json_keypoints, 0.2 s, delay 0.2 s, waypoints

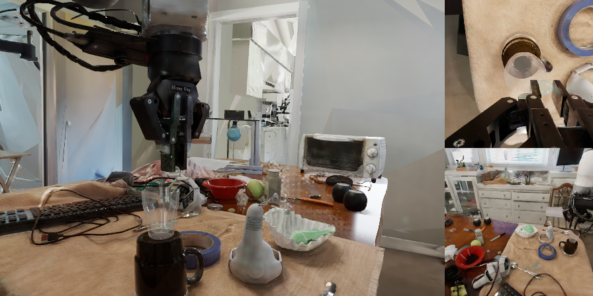R 387 -32 200, 0 -2 -100, 97 23 -1, 16. Camera 159 -368 262, 69 72 -10, 73 -69 4
{"arm": {"points": [387.2, -29.7, 319.8, 369.4, -36.5, 200.0, 404.6, -28.1, 199.7]}}

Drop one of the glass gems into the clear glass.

{"arm": {"points": [366.1, -33.6, 309.5, 356.8, -37.1, 189.4, 376.4, -32.1, 189.5]}}
